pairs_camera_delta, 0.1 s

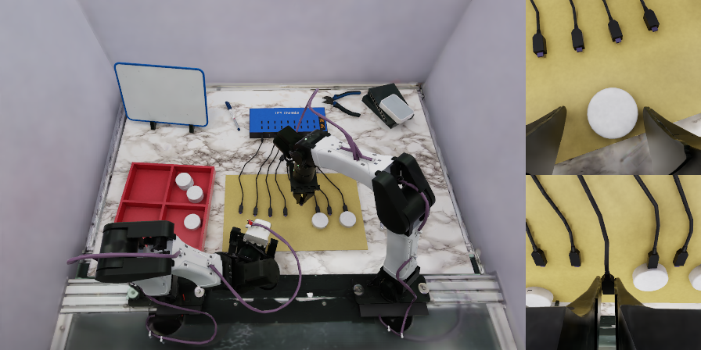R 113 65 984, 1 41 91, 100 -5 1, 12. L -15 187 961, 26 -56 79, 96 26 -13, 76. Camera 962, 0 -49 -87

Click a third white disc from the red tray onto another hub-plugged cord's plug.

R: position x=+1 y=+1 z=+2 rotation rx=-0.2 ry=+0.1 rz=+0.1 grip=-12 | L: position x=+0 y=+0 z=+0 rotation rx=-0.1 ry=+0.1 rz=-0.2 grip=-4
